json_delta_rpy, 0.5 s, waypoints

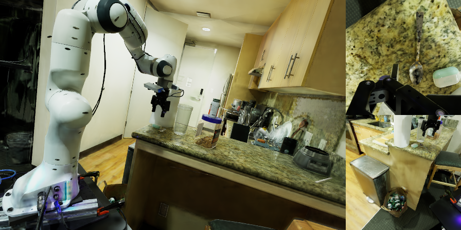R 530 128 108, 2 4 -100, 6 100 4, 88. Camera -201 -675 341, 72 67 -19, 70 -69 22

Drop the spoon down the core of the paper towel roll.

{"arm": {"position": {"x": 0.5, "y": -10.8, "z": -0.3}, "rotation": {"roll": -2.4, "pitch": 1.2, "yaw": -2.0}}}
